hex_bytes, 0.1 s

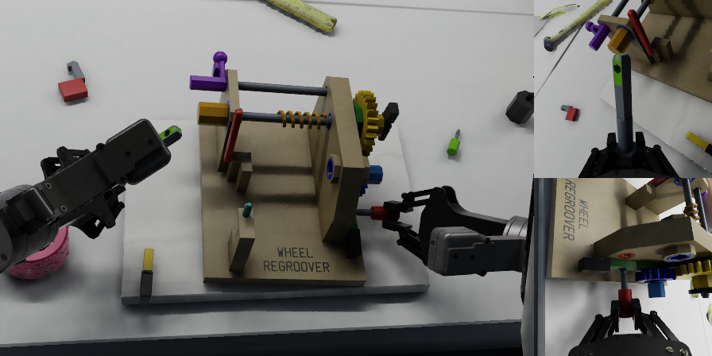R 282 692 457, -68 54 49, -5 -71 71, 15. L -43 644 433, 37 58 72, 62 42 -66, 24. Camera 750, 16 81 57, 98 -19 0

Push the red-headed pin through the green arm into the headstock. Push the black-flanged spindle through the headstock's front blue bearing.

80180780C800800800FFF8D284787A7996C5926FFF
